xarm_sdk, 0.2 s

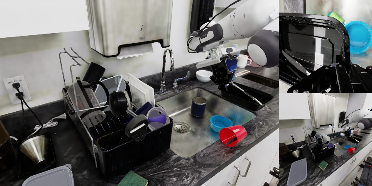R 533 -392 243, -49 4 -87, 87 -8 -49, 8. Camera 184 516 690, 66 -58 -48, -67 -75 -1
arm.set_servo_cartesian([533.3, -391.7, 242.8, -150.8, 0.1, 85.1])
arm.set_gripper_position(75)

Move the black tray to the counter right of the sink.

arm.set_servo_cartesian([516.0, -415.6, 234.3, -150.9, -0.5, 106.5])
arm.set_gripper_position(0)
